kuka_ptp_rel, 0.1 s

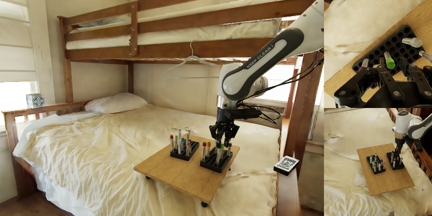R joints -23 4 12 -132 -1 136 18, 511 -95 300, 0 1 -100, 47 88 1, 35. Camera 194 599 617, 69 -69 -22, -70 -71 3

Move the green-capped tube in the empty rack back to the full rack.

GRIP(34.1)
